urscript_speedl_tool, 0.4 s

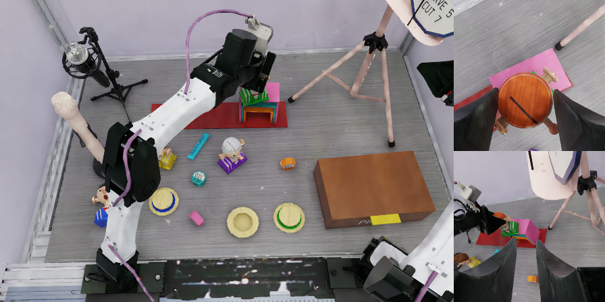R 349 507 447, -30 10 95, 87 43 23, 21. L 47 742 650, 42 53 74, 87 1 -50, 56. Camera 957, -3 87 49, 100 4 0

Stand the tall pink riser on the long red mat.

speedl(in_tool([-0.111, -0.014, 0.032, 0.09, -0.14, 0.28]), a=5) # right
rq_move(192) # right
speedl(in_tool([-0.040, -0.017, -0.107, -0.07, -0.05, 0.01]), a=5) # left
rq_move(210) # left
